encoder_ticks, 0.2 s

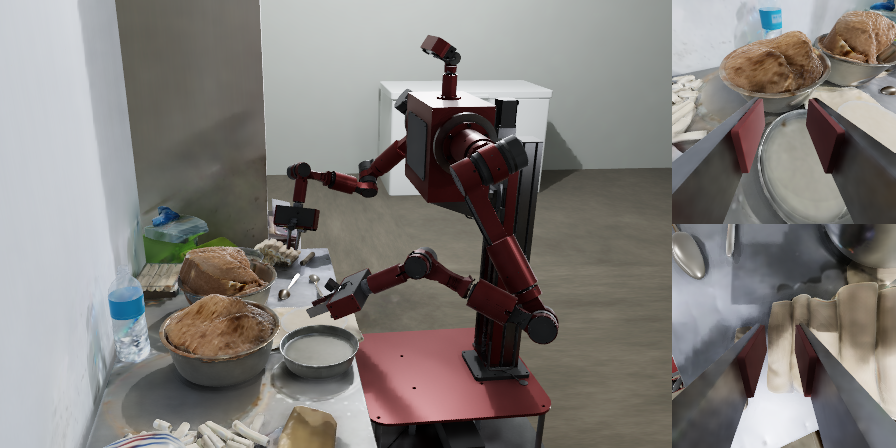R joints 127 -59 -110 -84 59 93 -48, 462 -327 64, 18 39 -90, 92 -39 1, 24. L joints -64 -63 104 -144 -8 51 -11, 429 407 193, 80 -33 -50, -38 -93 0, 34. Camera 522 1775 917, -10 -93 -34, -99 11 0
3494,1381,791,1094,2725,3109,1497,24,1318,1328,3231,411,1962,2625,1923,34

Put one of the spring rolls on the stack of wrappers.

3491,1383,796,1096,2727,3111,1497,23,1315,1331,3230,411,1961,2628,1922,34
